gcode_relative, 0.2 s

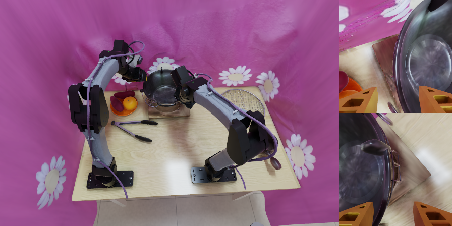R 320 -115 173, 52 -3 -86, -58 -75 -32, 35. L 447 93 181, 34 -45 -83, -32 -88 35, 35. Camera -199 -13 848, 54 -4 -84, -5 -100 1

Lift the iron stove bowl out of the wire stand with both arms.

T1 G91 G1 X0.1 Y0.0 Z0.6 A-0.1 B-0.1 C0.2 S35.2
T2 G91 G1 X0.2 Y-0.1 Z-0.4 A0.0 B0.0 C0.0 S36.0
